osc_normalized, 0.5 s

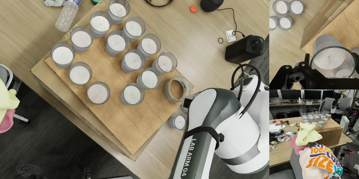R 499 -373 414, 15 2 -99, 1 100 2, 68. Camera 447 12 1114, 12 -25 -96, -1 -97 26

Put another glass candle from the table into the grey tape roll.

[0.180, 0.103, -0.088, 0.005, 0.006, 0.001, 0.33]
